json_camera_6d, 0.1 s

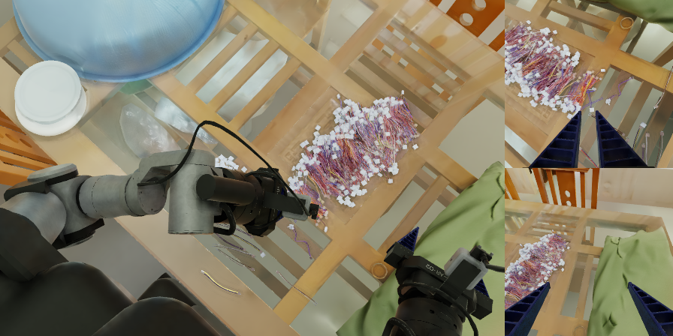R 323 135 755, 46 -56 69, 85 51 -15, 103. L 69 75 882, 60 16 79, -18 98 -6, 21. Camera 996, 0 -23 -97
{"right": {"position": [0.323, 0.135, 0.755], "rotation": [0.274, -0.651, -0.708, 0.845, 0.514, -0.145], "gripper": 0.103}, "left": {"position": [0.069, 0.075, 0.882], "rotation": [0.781, 0.107, -0.615, -0.181, 0.982, -0.058], "gripper": 0.021}}

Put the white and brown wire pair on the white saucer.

{"right": {"position": [0.323, 0.135, 0.755], "rotation": [0.274, -0.651, -0.708, 0.845, 0.514, -0.145], "gripper": 0.103}, "left": {"position": [0.071, 0.103, 0.884], "rotation": [0.797, 0.178, -0.578, -0.265, 0.962, -0.069], "gripper": 0.020}}
